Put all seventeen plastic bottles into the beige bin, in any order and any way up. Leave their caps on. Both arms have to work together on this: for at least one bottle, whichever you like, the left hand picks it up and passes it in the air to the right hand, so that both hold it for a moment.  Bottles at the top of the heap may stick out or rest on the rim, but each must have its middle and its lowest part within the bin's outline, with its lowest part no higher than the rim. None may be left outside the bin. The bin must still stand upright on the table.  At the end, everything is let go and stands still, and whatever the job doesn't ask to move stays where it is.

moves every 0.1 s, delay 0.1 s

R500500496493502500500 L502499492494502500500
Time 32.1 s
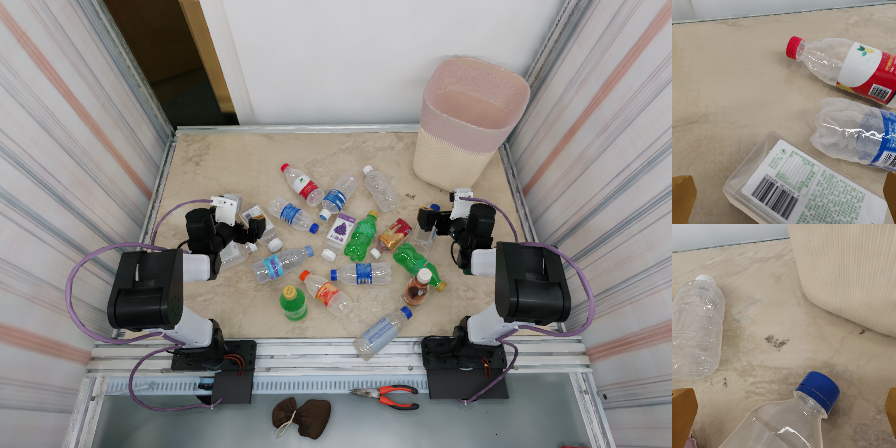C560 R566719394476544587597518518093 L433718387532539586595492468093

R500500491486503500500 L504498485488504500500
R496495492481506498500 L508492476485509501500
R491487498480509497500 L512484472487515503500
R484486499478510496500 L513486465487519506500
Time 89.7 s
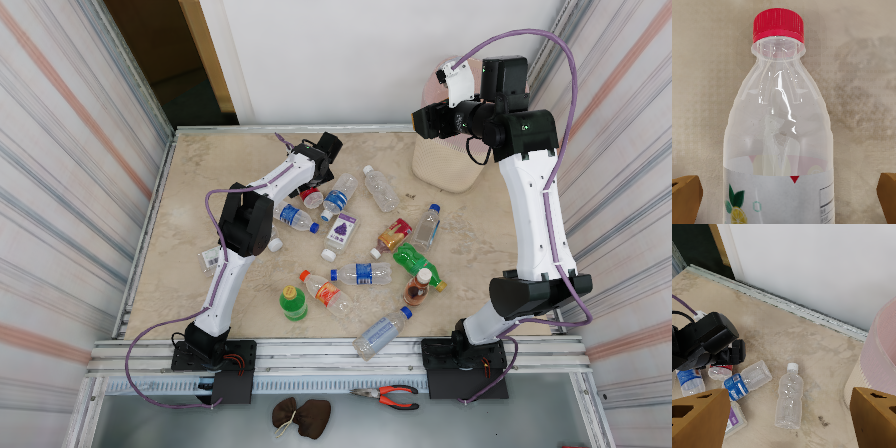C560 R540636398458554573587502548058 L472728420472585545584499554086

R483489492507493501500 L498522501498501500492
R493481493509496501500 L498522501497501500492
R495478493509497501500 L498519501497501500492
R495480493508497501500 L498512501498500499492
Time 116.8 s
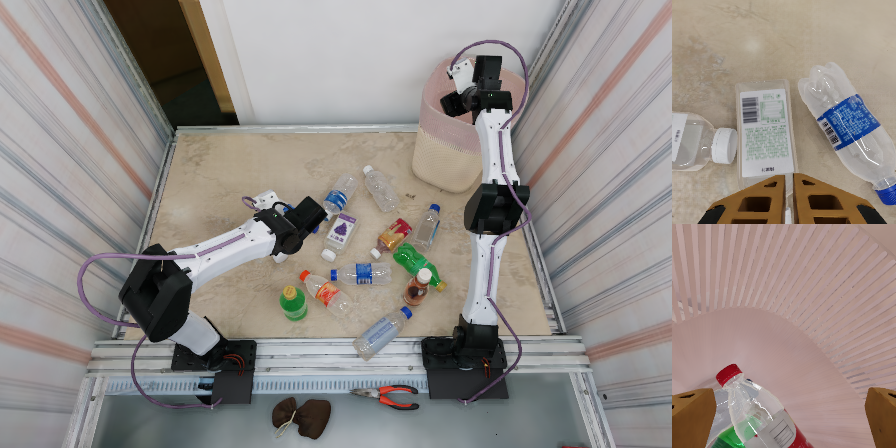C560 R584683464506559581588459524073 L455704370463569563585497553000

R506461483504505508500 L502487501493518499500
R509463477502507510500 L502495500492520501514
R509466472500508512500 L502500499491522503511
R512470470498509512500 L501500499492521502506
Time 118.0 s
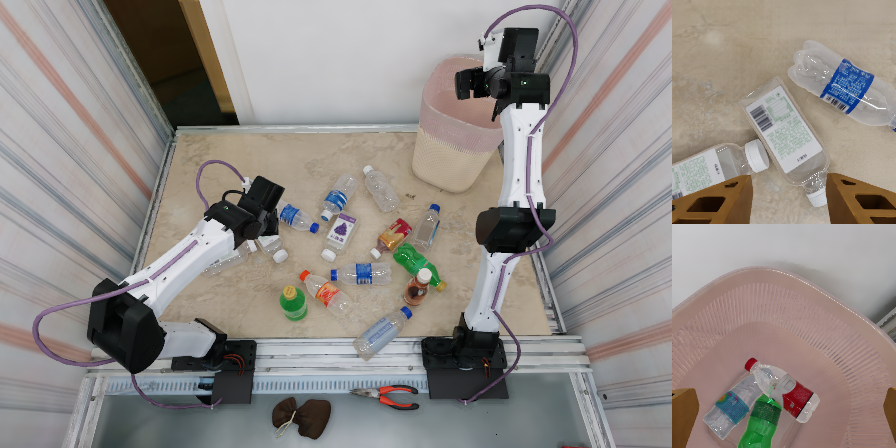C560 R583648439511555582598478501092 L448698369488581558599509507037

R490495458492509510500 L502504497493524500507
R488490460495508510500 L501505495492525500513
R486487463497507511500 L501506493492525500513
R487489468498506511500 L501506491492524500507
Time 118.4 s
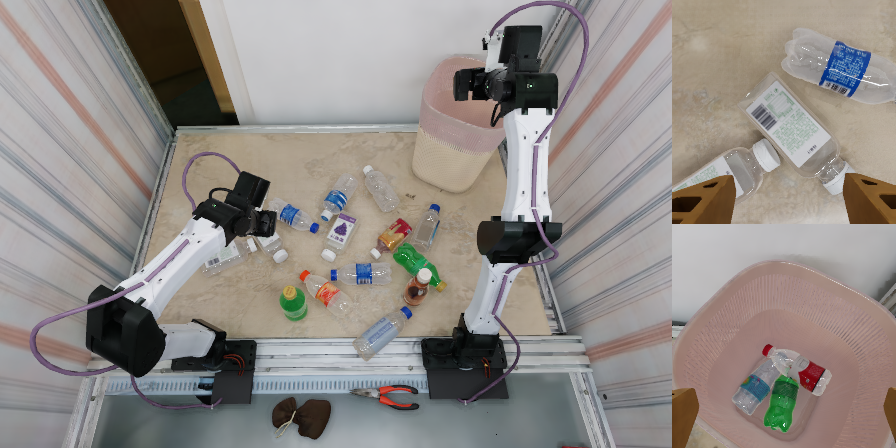C560 R579641428511557581599486496092 L446699370497584554599511489055

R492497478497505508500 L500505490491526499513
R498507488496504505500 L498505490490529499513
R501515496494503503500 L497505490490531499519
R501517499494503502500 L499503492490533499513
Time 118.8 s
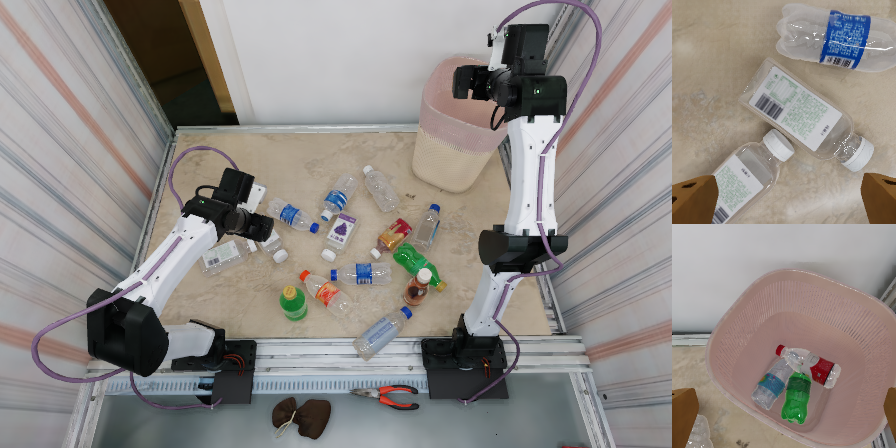C560 R576635422510556582599493493092 L441701368504589546595512470073

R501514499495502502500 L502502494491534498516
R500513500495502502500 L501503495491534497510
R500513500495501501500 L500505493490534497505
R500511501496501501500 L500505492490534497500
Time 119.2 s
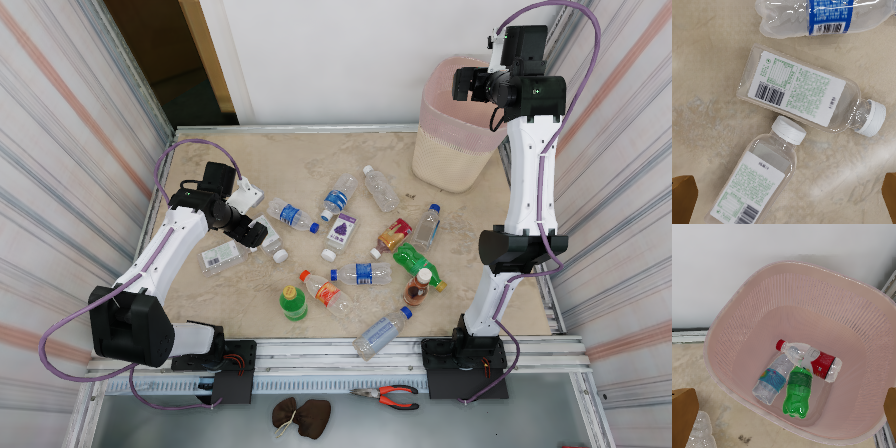C560 R576637421511558581599494491092 L437702367513593535582510444092

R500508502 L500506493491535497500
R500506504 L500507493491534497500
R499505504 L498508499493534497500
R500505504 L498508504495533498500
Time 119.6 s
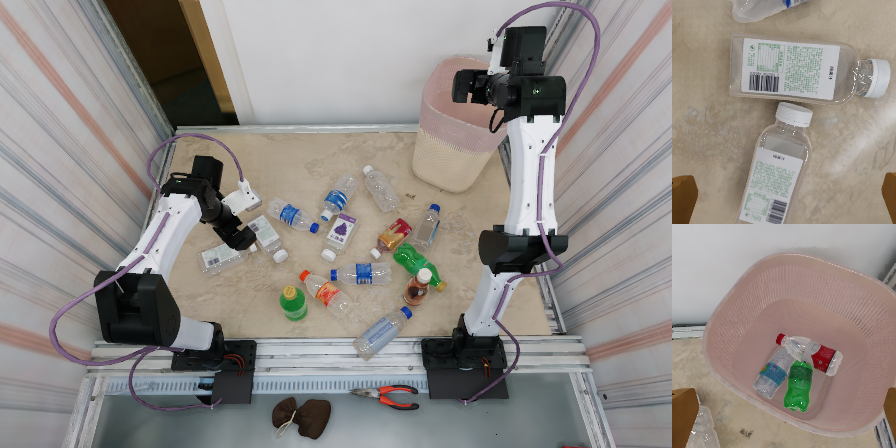C560 R576638420511560579599495490092 L433704368518596523564507423092

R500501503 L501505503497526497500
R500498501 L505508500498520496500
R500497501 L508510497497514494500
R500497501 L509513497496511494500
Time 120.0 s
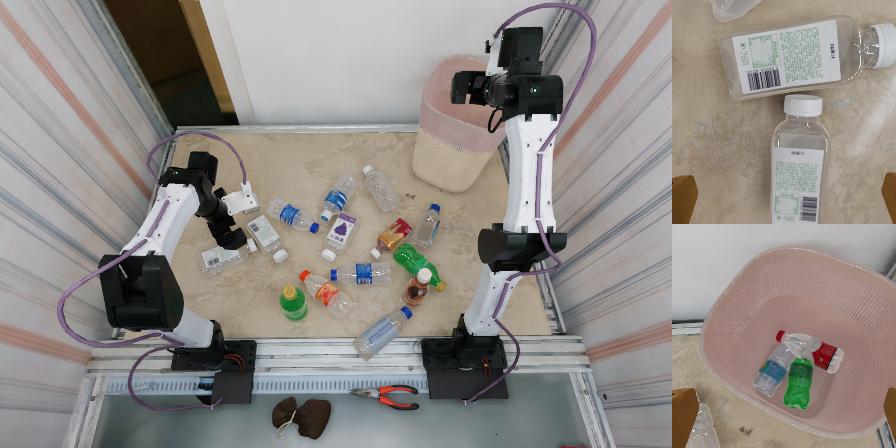C560 R576639421511561579599495490092 L431706369519596519549508413092

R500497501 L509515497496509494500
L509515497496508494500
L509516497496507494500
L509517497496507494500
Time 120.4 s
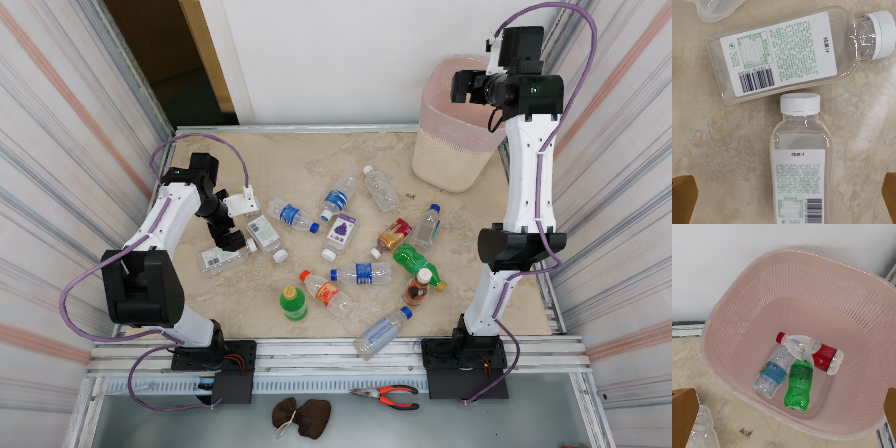C560 R576639421511560579599495490092 L431708369520597516543506410092

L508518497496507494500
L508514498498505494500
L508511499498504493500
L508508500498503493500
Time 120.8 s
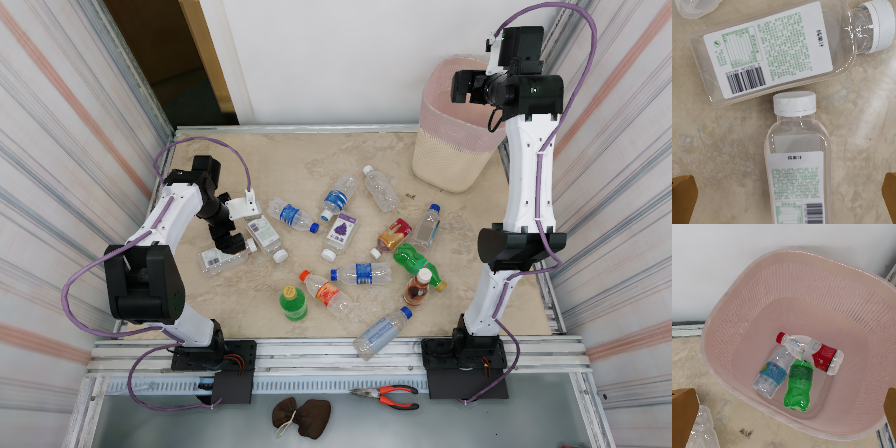C560 R576639421511560579599495490092 L431711368520597513540504408092

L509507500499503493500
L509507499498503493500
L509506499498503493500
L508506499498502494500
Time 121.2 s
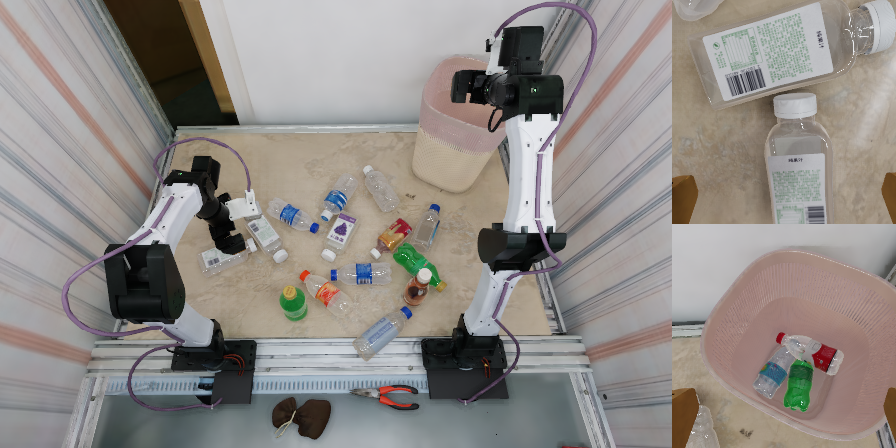C560 R576639421511560579599495490092 L431712369521597513539503408092

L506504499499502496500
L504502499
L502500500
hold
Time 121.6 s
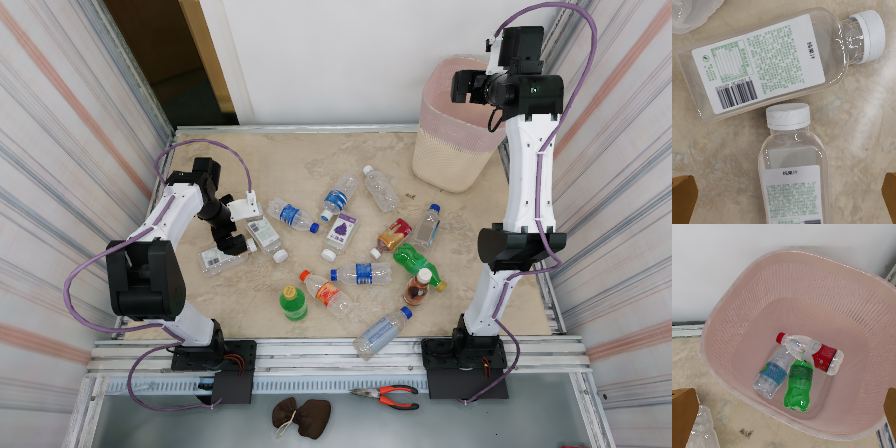C560 R576639421511560579599495490092 L433713368526596511538501407092

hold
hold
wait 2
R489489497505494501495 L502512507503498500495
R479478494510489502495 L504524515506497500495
